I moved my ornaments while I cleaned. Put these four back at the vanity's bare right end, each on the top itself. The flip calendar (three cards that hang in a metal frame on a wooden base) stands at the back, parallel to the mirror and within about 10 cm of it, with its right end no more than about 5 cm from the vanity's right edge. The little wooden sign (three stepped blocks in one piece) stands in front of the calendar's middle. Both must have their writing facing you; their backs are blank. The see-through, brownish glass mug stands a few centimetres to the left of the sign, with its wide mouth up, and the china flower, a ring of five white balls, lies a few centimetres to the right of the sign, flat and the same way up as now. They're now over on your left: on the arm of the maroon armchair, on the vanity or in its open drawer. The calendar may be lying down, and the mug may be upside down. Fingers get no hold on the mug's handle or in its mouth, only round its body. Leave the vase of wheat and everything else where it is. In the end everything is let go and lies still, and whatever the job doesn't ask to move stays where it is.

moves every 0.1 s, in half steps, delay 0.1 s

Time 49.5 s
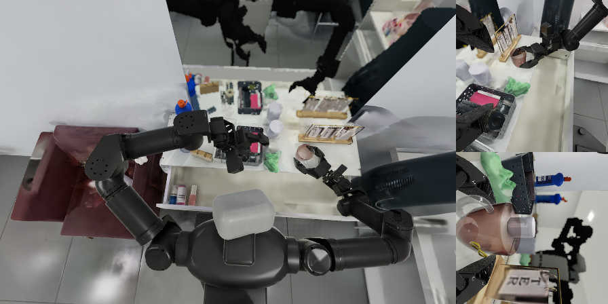C569 R588747350433508574574500567092e640687245 L533702329561579504422561485092e412651297

R500504498
hold
R517476476
R537450453
R553424451
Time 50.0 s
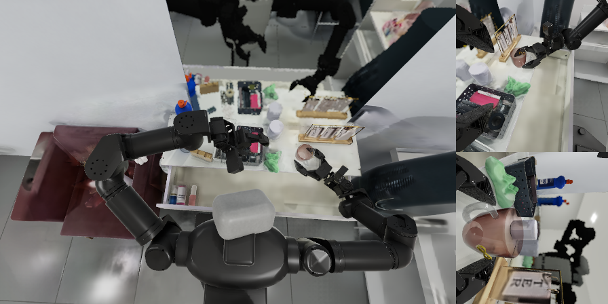C569 R592744343432511573573502568092e639688232 L533702329561579504422561485092e412651297

R551416454506502501500
R551418454506502501500
R553424453
R515440472514496500500
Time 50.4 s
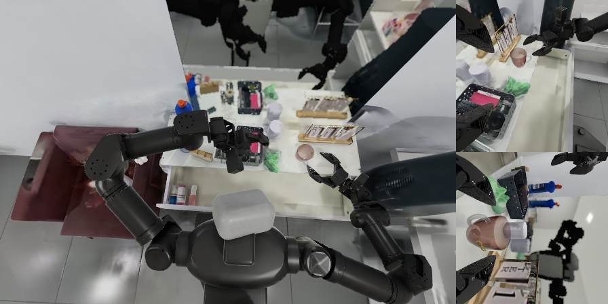C569 R601731334432509573573501568092e637690214 L533702329561579504422561485092e412651297

R477452493527490503500
R441456497523486503500
R429450497519488504500
R453460498512494503500
